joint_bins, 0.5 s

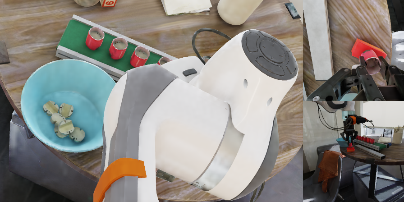R joints -18 1 -10 -113 1 115 -92, 499 -258 61, 0 0 -100, -91 42 0, 28. Camera 298 0 711, 40 -34 -85, -14 -94 31

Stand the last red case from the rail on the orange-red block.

128 128 128 128 128 129 128 156
